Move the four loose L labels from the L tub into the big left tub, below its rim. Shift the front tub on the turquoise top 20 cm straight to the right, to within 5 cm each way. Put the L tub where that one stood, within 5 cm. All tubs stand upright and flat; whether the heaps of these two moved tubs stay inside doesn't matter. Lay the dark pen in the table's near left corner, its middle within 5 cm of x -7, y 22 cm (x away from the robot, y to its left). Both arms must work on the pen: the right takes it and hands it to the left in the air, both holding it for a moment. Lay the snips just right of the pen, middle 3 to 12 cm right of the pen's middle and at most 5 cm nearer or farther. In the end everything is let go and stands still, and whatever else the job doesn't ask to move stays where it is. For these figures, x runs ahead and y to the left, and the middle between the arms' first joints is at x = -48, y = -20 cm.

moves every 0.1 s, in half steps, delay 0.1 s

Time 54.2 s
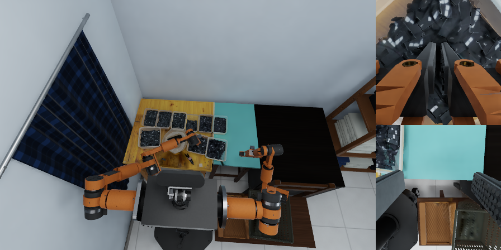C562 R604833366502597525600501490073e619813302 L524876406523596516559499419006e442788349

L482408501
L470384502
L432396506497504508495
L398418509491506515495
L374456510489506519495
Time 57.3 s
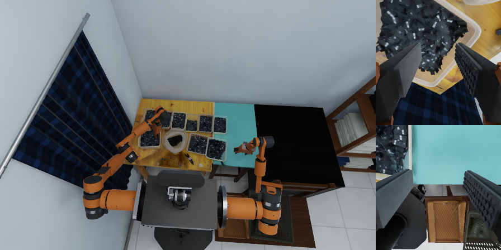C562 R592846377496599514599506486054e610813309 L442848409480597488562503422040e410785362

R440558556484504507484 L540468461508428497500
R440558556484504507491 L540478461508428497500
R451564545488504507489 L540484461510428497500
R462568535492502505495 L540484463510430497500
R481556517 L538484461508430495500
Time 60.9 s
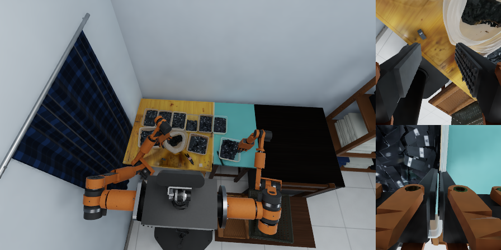C562 R606871387490599501598510483002e614811312 L465836386503600495578501563040e428802342

R600500495
R580512499
R560522502
R534526504
R516524505
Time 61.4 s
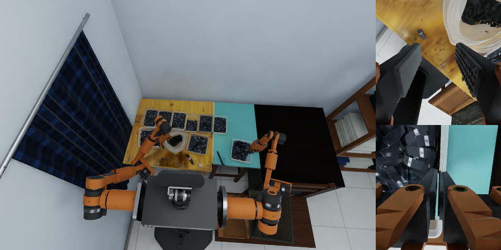C562 R624875386490600501598510483002e623809310 L465836386503600495578501563040e428802342

R506512504500500500525
R502502502500502500525
R500500500500500500520
R500500500500500500505
hold
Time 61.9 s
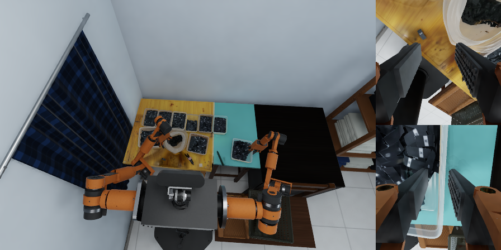C562 R625877387489599502598511482024e624808310 L465836386503600495578501563040e428802342

hold
R502476500
R504454500
R471446492506492498500
R441446482512484497500
R408472472516476497500
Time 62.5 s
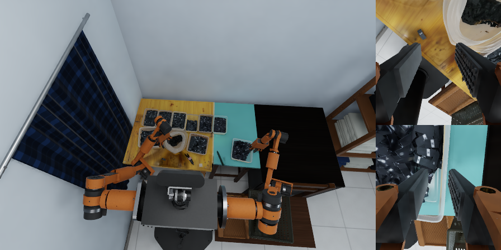C562 R623867386491599505599509486024e624809309 L465836386503600495578501563040e428802342

R385494465518472497500
R375504462520472497500
R377502464522472497500
R375502464520470497500
R375502466520470495500
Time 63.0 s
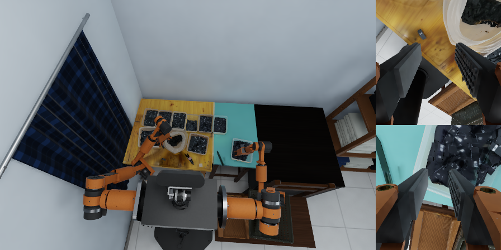C562 R593865378491598520599506513024e615818293 L465836386503600495578501563040e428802342

R386518469520474497505
R394536469518476497505
R440560478510486497500
R481576491
R502562498
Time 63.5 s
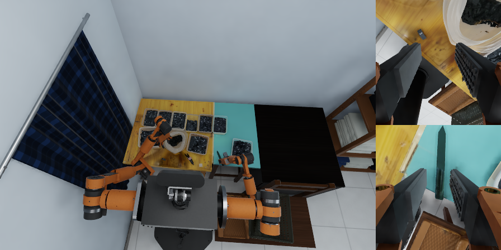C562 R569876372489594533595500532028e607823279 L465836386503600495578501563040e428802342

R500540498
R500518500
R500506498
hold
hold
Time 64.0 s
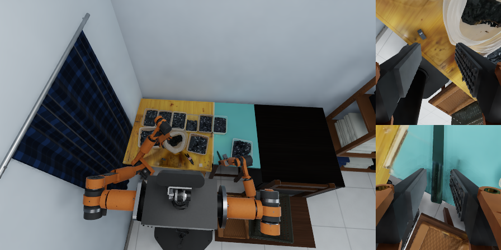C562 R569881372489594532595500532028e607823276 L465836386503600495578501563040e428802342

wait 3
R498502500
R498504498
R500506498
R500506498
R500504498
R500504498
R500504498
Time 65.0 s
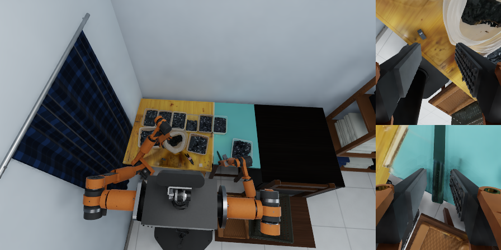C562 R568882372489594532595500532028e607823275 L465836386503600495578501563040e428802342

R498504498
R498504498
hold
R500502498
R500504500
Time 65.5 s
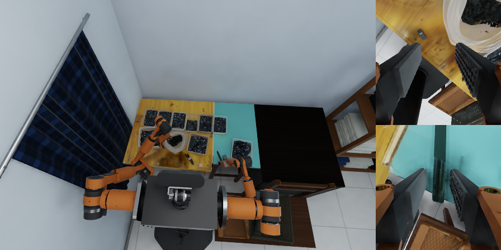C562 R568883371489594533595500532028e607823274 L465836386503600495578501563040e428802342

R500506500
R500500500
R500500500
R500500498
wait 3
R500500500500500500485
R500500500500500500485
R500498500500500500489
hold
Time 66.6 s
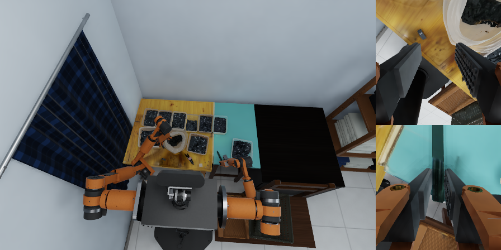C562 R569883371490594533595499532014e607823274 L465836386503600495578501563040e428802342

hold
hold
R500500498500500500486
R498500500500500500486
R500500500500500500487
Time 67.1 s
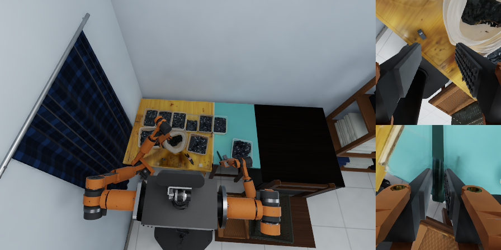C562 R569883371490594533595499532014e607823274 L465836386503600495578501563040e428802342

R500500500500500500487
R500500500500500500487
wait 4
R498476500
R496452500
R476426502500498500490
R456408503500496500490
R422420503502490500490
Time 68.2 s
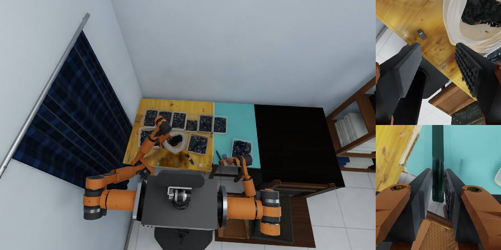C562 R565872370489595531594500533014e604823279 L465836386503600495578501563040e428802342

R396442503502488500490
R380456502502486502490
R376462500500484502490
R374466500500484500490
R372464500500486500490
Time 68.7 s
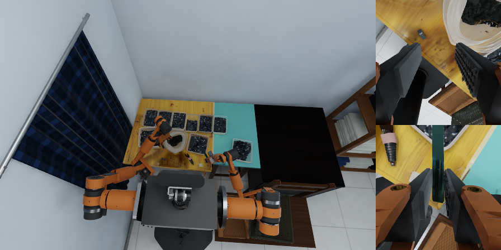C562 R537859370485594530590500544014e588823292 L465836386503600495578501563040e428802342

R374464498500486500490
R374466500502484500490
R372466500502484500490
R372464498500484500490
R378466504500486502490
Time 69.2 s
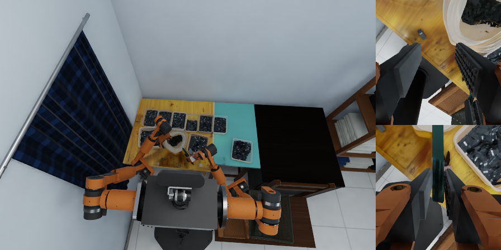C562 R501850369481594527582500557014e564816305 L465836386503600495578501563040e428802342

R383468512502488502490e439456554
R401474521502492500490e454454561
R418476531
R444484528
R461488521
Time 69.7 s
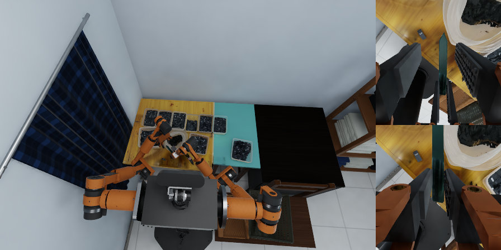C562 R478844373479594526579501562014e551807315 L465836386503600495578501563040e428802342

R483494511e502484528
R496498504e511492521
R502500502
hold
hold
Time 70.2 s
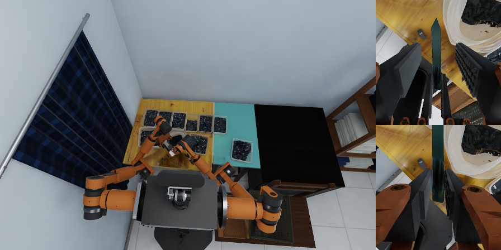C562 R474844375479594526579501561014e549804319 L465836386503600495578501563040e428802342

L502524496500498500496
L501548492
L499550492500498500490e463518492
L500540496500498500492e460510501
L498522500500500500466
L498504500500500500470
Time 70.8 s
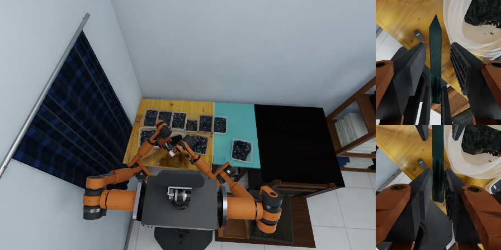C562 R474844375479594526579500561014e549804319 L465845386503600496577500564018e422805340

L498500498498500500483
L500500500500500500488e487496511
L500500500500500500488e487496509
L500500500500500500488
hold
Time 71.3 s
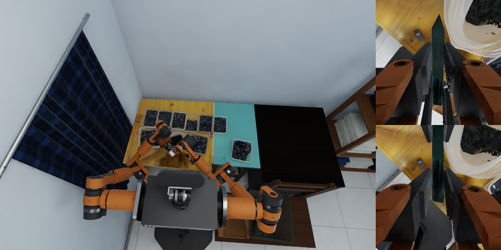C562 R475844375479594526579500561014e549804319 L465845386503600496577500564013e420805341

hold
hold
R500500500500498500517
R500498502500498500517
R500500502500500500515
R500500500500502500505
